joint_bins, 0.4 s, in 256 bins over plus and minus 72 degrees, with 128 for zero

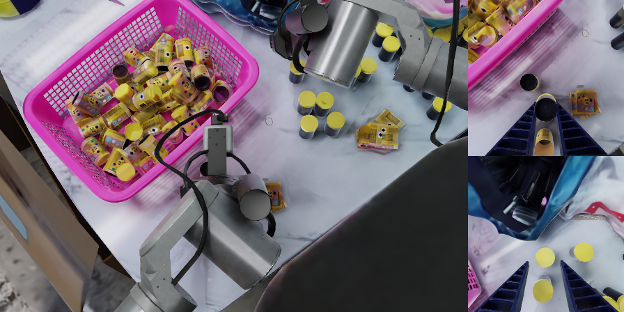R joints -29 -45 27 -89 -21 68 -31, 481 -361 74, 52 -24 -82, -43 -90 0, 47. L joints -46 16 -62 -97 19 76 45, 343 -90 70, 40 -30 -87, -58 -81 1, 28. Camera 143 43 899, 26 -20 -94, -61 -79 0

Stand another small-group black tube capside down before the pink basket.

128 128 128 129 128 128 128 118 128 128 128 128 128 128 128 43
